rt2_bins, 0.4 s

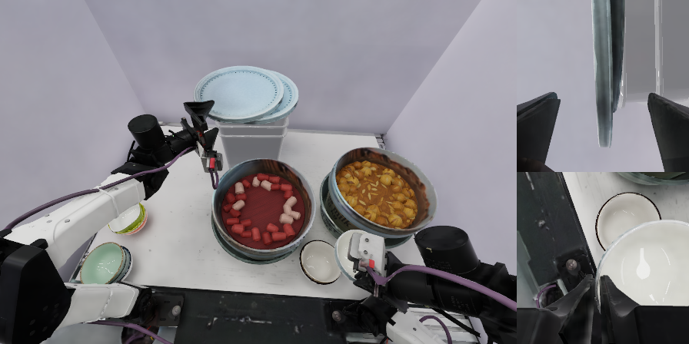R 60 -211 233, 25 59 -77, 93 -37 2, 3. L 439 133 330, 63 -77 -3, -4 0 -100, 84. Camera -12 0 711, 58 1 -81, 3 -100 1

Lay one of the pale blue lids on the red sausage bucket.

0 127 128 128 129 128 130 255 128 128 128 128 128 128 1
